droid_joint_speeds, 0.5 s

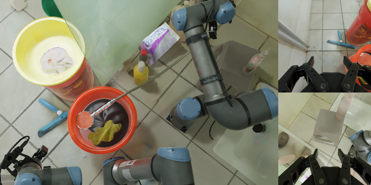R joints -122 -71 -94 -118 71 120, 125 -625 405, -35 -16 -92, -49 87 4, 64. L joints -45 -53 -111 -84 70 40, 374 346 420, 49 0 -87, 0 -100 1, 88. Camera 9 110 1427, 19 -24 -95, -78 -63 0

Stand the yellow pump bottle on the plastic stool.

[0.95, 0.09, -0.46, 0.63, 0.38, -0.30, 0.28, 0.00, 0.00, 0.00, 0.00, 0.00, 0.00, 0.00]
